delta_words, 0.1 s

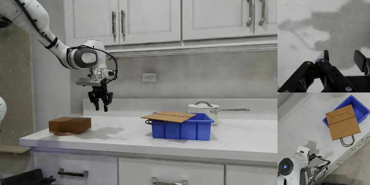R -197 126 871, 2 98 19, -92 -6 40, 45. Camera 267, 0 5 100, 100 2 0

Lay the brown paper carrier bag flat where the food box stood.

R right 50 up 16 near 18 tipnear 4 cw 2
